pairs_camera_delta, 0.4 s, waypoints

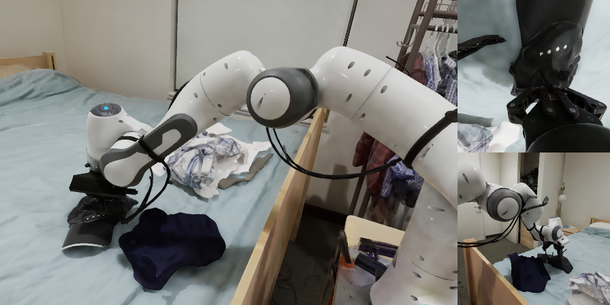R -384 155 915, -27 75 60, -96 -17 -22, 13. Camera 581, 9 -90 -42

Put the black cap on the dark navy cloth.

position x=+12 y=-36 z=-31 rotation rx=-0.5 ry=-1.4 rz=-0.7 grip=-13
